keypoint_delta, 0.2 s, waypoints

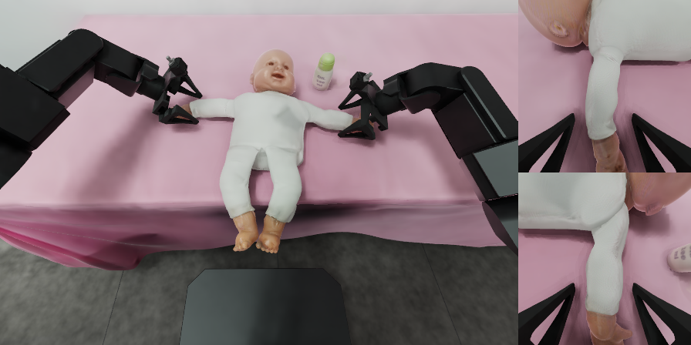R 217 396 383, -61 76 21, 15 -14 98, 83. L -164 392 421, 71 69 10, -1 14 -99, 81. Base. Camera 423, 0 87 50, 100 0 0

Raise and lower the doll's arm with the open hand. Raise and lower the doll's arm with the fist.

R495505503497495517496499490 L505502501501499513501501490 B500500500
